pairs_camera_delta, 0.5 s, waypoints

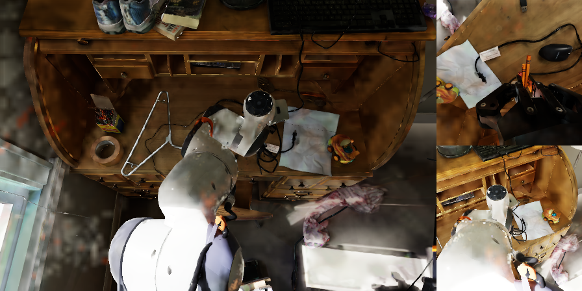R 155 -81 994, 17 8 98, -79 -59 19, 19. Camera 1222, 0 -35 -94

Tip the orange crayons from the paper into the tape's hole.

position x=-171 y=+5 z=-42 rotation rx=+6.3 ry=-1.1 rz=-15.3 grip=-19
